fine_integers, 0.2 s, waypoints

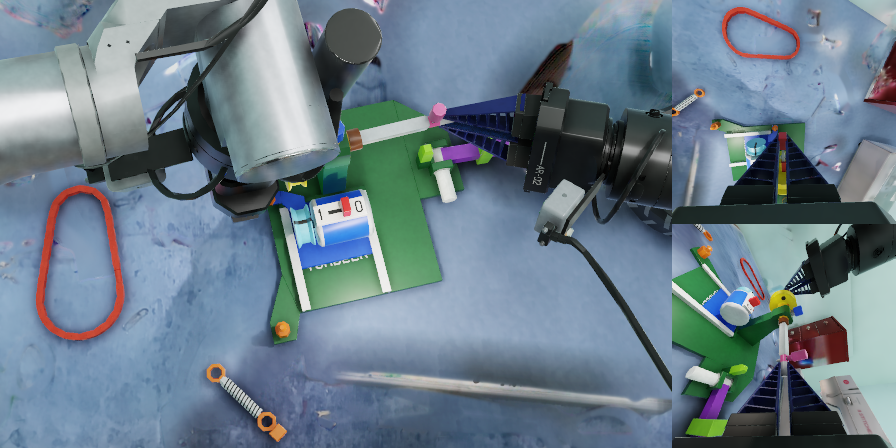R 463 -137 128, 20 97 -16, 36 8 93, 11. L 410 80 143, 12 23 -97, 96 23 17, 11. Camera 155 -2 858, 27 -3 -96, -1 -100 3
46311,-13692,12761,-6215,-22392,-19775,1149,40978,8044,14321,-18792,-24262,-3949,1058

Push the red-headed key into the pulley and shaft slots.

46313,-13694,12754,-6108,-22398,-19757,0,41177,7013,14487,-18835,-24240,-3909,0
